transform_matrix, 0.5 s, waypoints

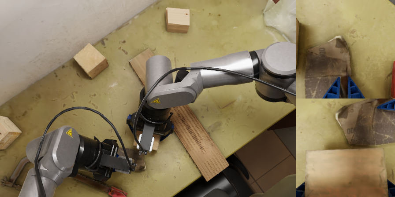R 319 67 54, -29 31 -90, 72 70 1, 81. L 286 189 45, -48 -33 -81, -69 72 11, 9. Camera 280 92 900, 16 -11 -98, -56 -83 0
right matrix: -0.631 0.717 -0.295 0.319 0.646 0.697 0.311 0.067 0.428 0.006 -0.904 0.054; gripper: 0.081
left matrix: -0.548 -0.688 -0.477 0.286 -0.611 0.718 -0.333 0.189 0.571 0.109 -0.814 0.045; gripper: 0.009

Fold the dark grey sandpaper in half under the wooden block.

right matrix: -0.634 0.717 -0.291 0.320 0.651 0.698 0.300 0.064 0.418 0.001 -0.908 0.052; gripper: 0.040
left matrix: -0.658 -0.684 -0.315 0.317 -0.495 0.708 -0.504 0.155 0.567 -0.176 -0.804 0.059; gripper: 0.000
